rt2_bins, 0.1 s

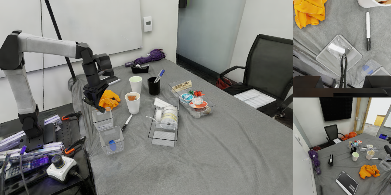R 288 -50 169, 3 -5 -100, 61 -79 6, 20. Camera 260 -734 623, 34 75 -56, 90 -44 -6

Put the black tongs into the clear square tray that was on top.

0 128 129 116 126 130 127 255
